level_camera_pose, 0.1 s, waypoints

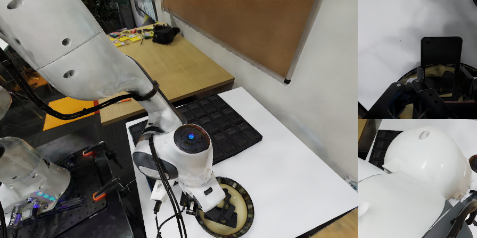R -3 609 210, -1 100 0, 24 0 97, 51. Camera 696, -7 71 70, 100 10 0
R499652302499600500524500597051

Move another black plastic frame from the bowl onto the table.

R495653302500600500533500594036
